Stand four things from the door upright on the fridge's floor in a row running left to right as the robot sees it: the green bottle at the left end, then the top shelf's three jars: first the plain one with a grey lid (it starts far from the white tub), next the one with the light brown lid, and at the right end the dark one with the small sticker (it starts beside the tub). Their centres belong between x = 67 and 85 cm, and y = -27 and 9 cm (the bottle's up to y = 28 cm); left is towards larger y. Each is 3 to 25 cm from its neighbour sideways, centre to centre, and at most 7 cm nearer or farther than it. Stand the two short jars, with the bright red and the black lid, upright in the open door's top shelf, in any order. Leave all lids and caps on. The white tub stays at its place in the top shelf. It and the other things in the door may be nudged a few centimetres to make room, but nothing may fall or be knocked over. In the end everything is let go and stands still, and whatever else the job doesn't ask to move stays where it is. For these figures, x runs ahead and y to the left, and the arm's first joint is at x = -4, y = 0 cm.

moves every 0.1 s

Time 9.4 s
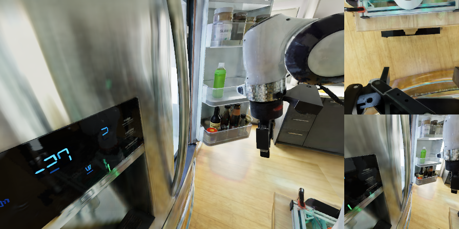C526 R574575335524597494439510421088e657521278

R494500509498501507500
R488500518495502513500
R483499531499504517500
R481498539502505518500
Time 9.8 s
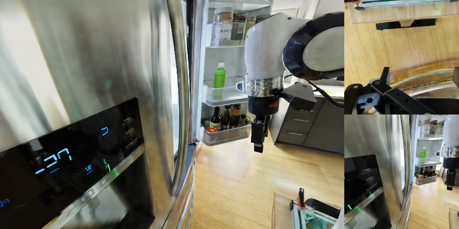C526 R571575341515599493436504423088e657521279

R480497540506505516500
R482495541508505515500
R484493543510505514500
R487492544510505513500
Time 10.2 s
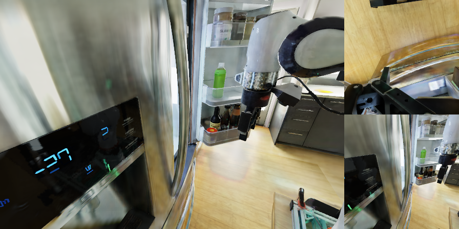C526 R565573353499600501432500427088e658521279

R491490547511505512500
R495488549512505512500
R497487549513505511500
R501485550514505510500
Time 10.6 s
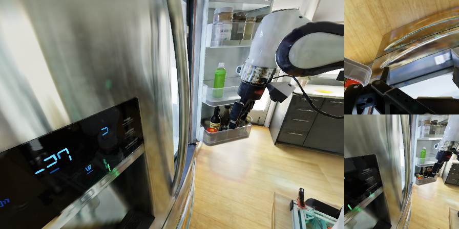C526 R561570366486598511427498431088e657521279

R503483550514505510500
R505482549514505509500
R508480548515505509500
R510478548515506509500
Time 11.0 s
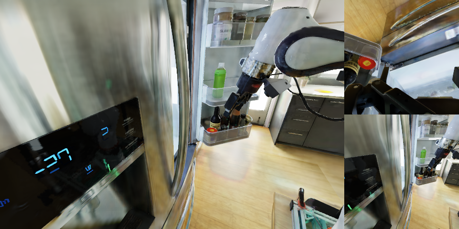C526 R560564380477594524423498436088e657521278

R511478547515506509500
R515472552517507510500
R519466557519508511500
R524460559521510512500
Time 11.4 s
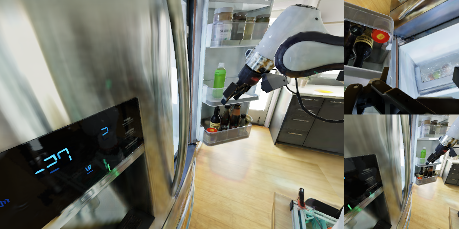C526 R562556396469586541419498442088e656521277

R528457558522510512500
R531454554522511511500
R533452551522512510500
R536450546522513510500
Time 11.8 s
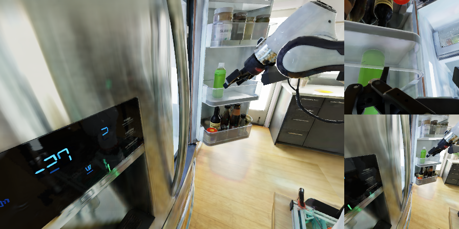C526 R569542413464571561414499450088e655521276

R538448543521514510500
R529464528515511507500
R519480515509507503500
R510491505505504501500
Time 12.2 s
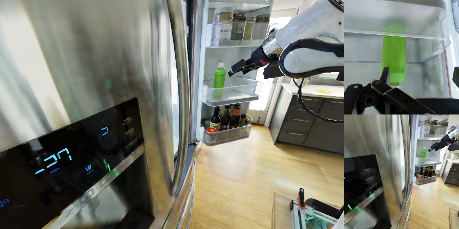C526 R576532422465559573410499457088e654521274

R505496502503503500500
R505497501502502500500
R505497501502502500500
R504498500
